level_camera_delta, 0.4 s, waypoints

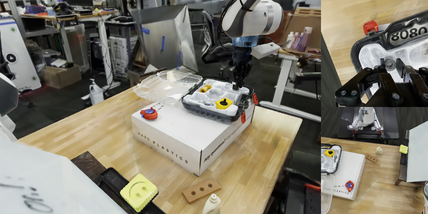R 311 360 791, 1 100 -1, -78 0 -63, 24. Camera 538, -1 50 87, 100 3 0

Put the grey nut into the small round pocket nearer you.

R500501498500500501476
